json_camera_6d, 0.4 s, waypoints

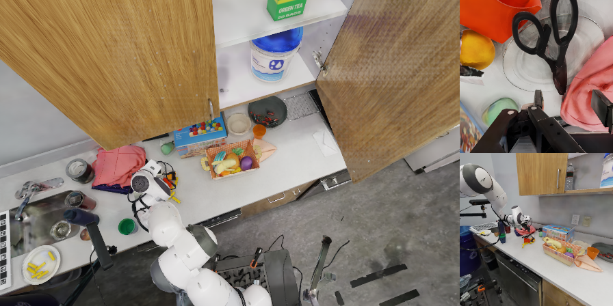R -439 100 1318, -23 -8 97, -97 12 -22, 58. Camera 1356, 0 -39 -92
{"arm": {"position": [-0.439, 0.100, 1.318], "rotation": [0.097, 0.990, 0.101, -0.968, 0.117, -0.221], "gripper": 0.058}}

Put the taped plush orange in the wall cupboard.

{"arm": {"position": [-0.392, 0.100, 1.316], "rotation": [-0.390, 0.918, -0.068, -0.921, -0.389, 0.037], "gripper": 0.064}}
